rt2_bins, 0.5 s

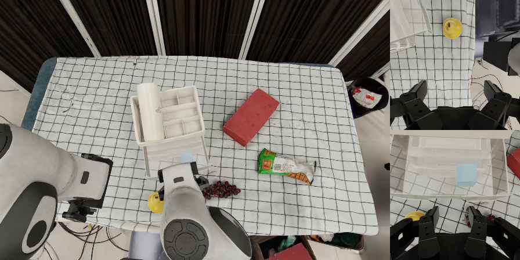R 374 37 188, 40 10 -91, 31 -95 3, 46. L 318 244 290, -4 -1 -100, -100 1 4, 85. Camera 281 -10 861, 36 4 -93, 9 -100 -1

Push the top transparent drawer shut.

0 172 142 128 128 128 128 117 128 128 128 128 128 128 0
